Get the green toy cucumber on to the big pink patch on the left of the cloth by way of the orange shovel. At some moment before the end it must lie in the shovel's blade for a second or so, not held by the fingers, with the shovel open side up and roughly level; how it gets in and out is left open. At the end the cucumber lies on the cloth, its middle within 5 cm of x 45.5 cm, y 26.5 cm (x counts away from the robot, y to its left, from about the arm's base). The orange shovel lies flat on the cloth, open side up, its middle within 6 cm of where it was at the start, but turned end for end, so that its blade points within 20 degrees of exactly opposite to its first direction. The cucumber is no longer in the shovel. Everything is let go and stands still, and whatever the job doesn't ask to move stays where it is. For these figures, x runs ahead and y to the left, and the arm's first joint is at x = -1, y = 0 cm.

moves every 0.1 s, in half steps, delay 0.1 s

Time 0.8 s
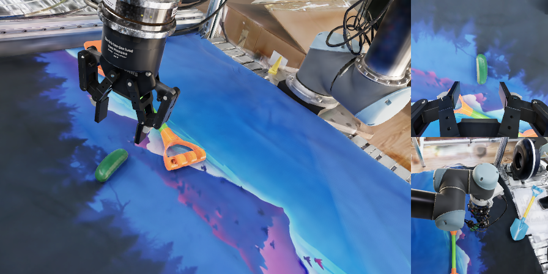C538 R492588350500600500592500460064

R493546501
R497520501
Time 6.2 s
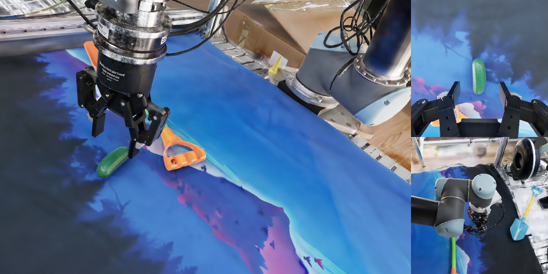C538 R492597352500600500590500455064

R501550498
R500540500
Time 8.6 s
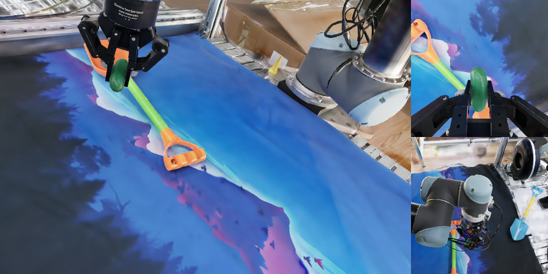C538 R486582381494599516600505508025

R472492631521430502490
R471492633521432502490
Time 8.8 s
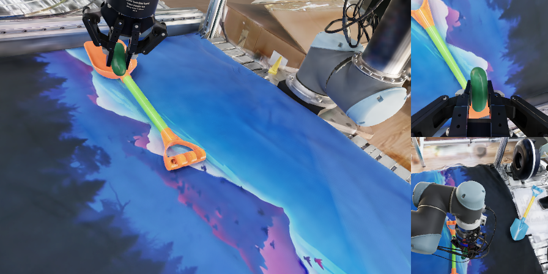C538 R483582393489597521595504530025

R470492635519436503490
R471510633513458502490
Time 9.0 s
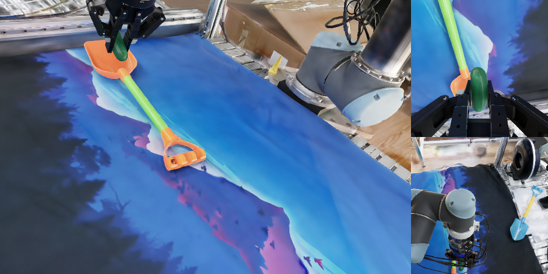C538 R480581405484596525586502550025

R472524631508476502490
R479554595503494499490
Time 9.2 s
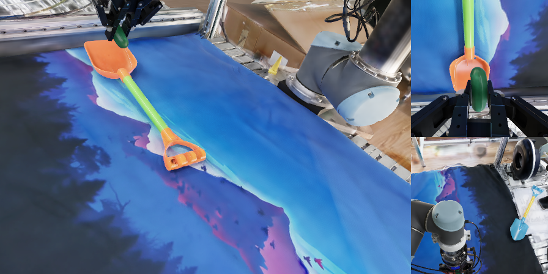C538 R478582417480594526579500561025

R487572561
R495576524
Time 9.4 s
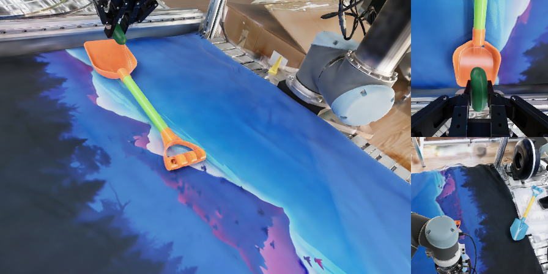C538 R476587425479594526578500563025

R500566513
R501544503
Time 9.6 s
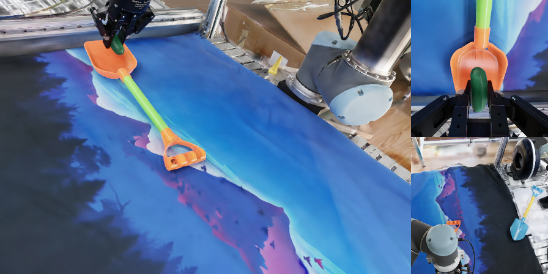C538 R475594427479594526578499563025

R501532503
R499514502
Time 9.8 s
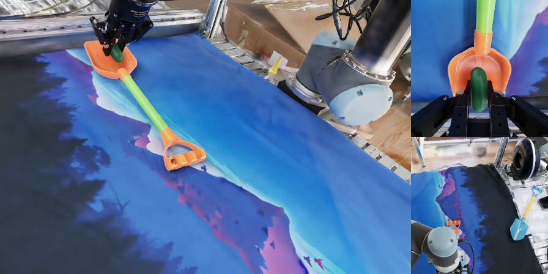C538 R475598428479594526578499563025

R500508500
hold
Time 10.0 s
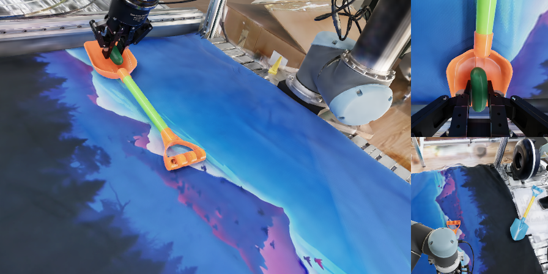C538 R475600428479594526578499563025

hold
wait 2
R500500500499500502529
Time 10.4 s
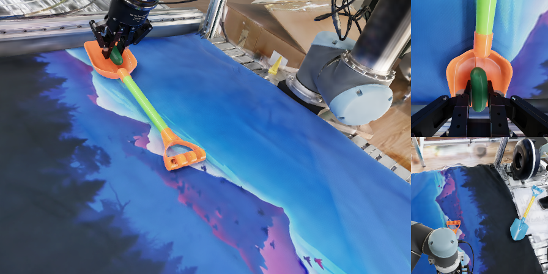C538 R475600428480594526578499563025

R500498500499500502529
R502488496500500500529
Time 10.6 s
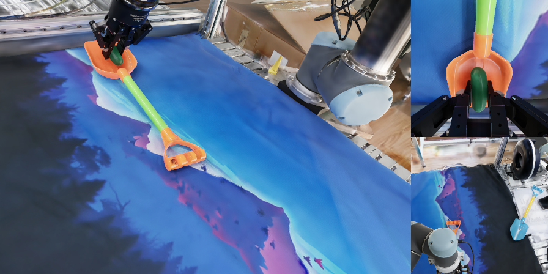C538 R475600428479594526578500563030

R505478494500500500519
R519454471502502501506
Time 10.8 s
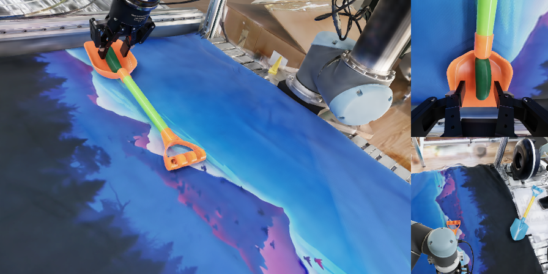C538 R476599427480594526578500563051

R531438453501504503500
R544446430501506503500
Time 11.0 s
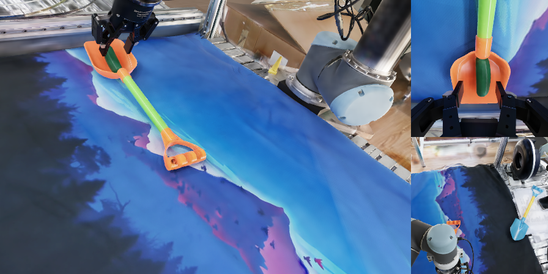C538 R478595425480594527578499562054

R549466426499508502500
R553500422499508502500
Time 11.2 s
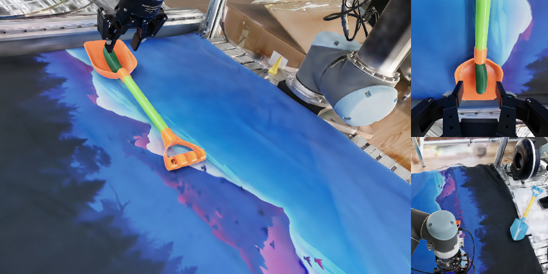C538 R482591418480594527579500561054

R552520423499508502500
R540536444
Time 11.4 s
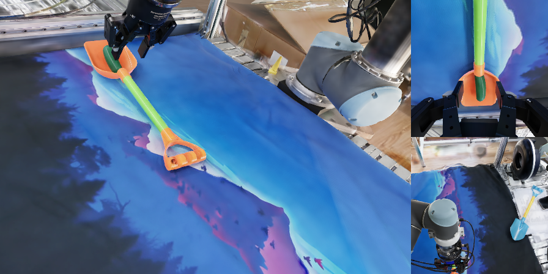C538 R487591411480594527581500559054

R525536463
R509522487
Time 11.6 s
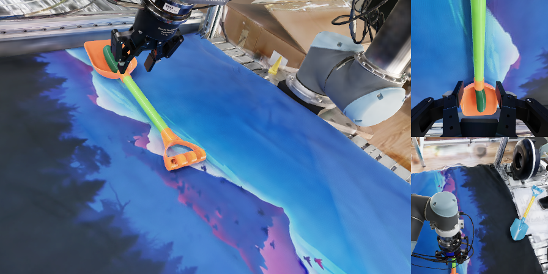C538 R490594406480594528582501557054

R505510494
hold
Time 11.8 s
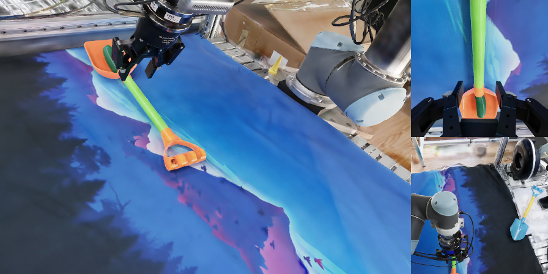C538 R491596405480594528582501557054

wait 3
R498514499
R499530497503500499500
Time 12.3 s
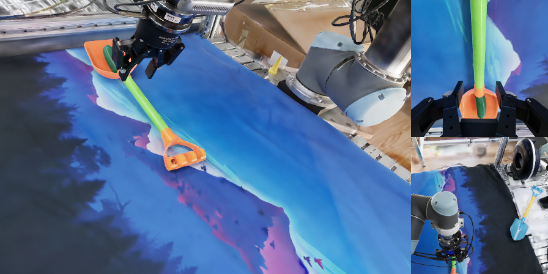C538 R491596405480594528582501557054

R501542498
R501542498
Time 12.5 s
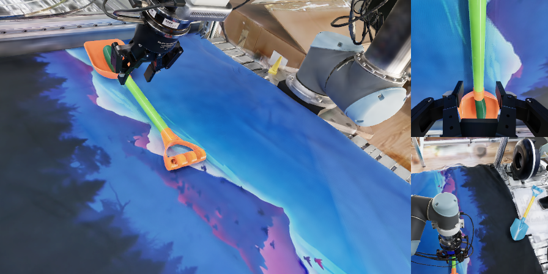C538 R491599405480594528582500557054

R500532500
R500526500
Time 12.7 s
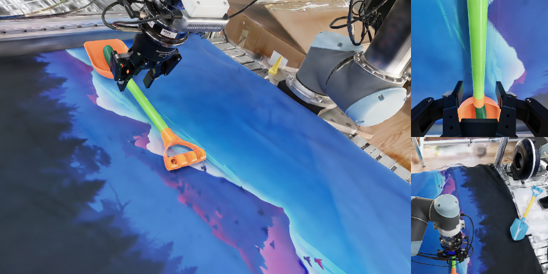C538 R491603405480594529582500557054

R500514500
R500508500
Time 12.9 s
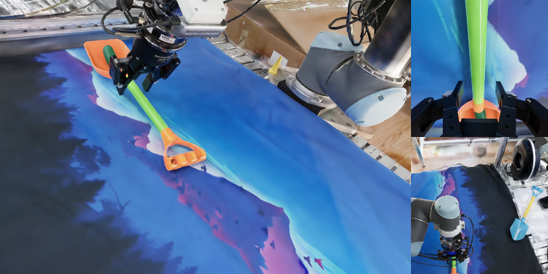C538 R491605405480594529582500557054

hold
hold
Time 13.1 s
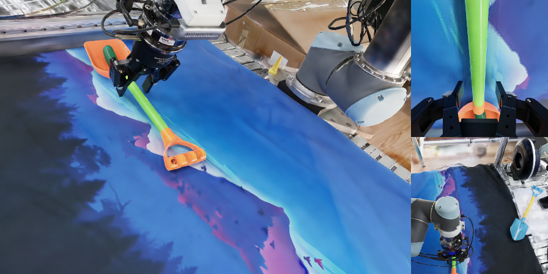C538 R491605405480594529582500557054

hold
R500500500500500500460
R500500500500500500460
